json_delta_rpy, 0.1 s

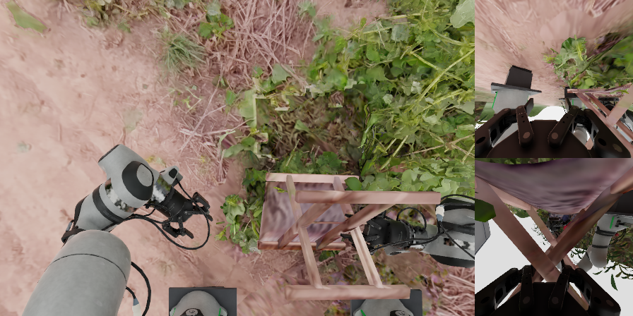R 313 -144 278, 18 96 20, -98 20 -7, 55. L 295 278 220, -63 -57 -53, 66 -75 1, 76. Camera 487 145 1055, 3 3 -100, -1 -100 -3

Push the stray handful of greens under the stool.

{"right": {"position": {"x": 0.2, "y": -2.4, "z": 3.1}, "rotation": {"roll": 0.1, "pitch": -0.5, "yaw": -0.5}, "grip": 1.00}}
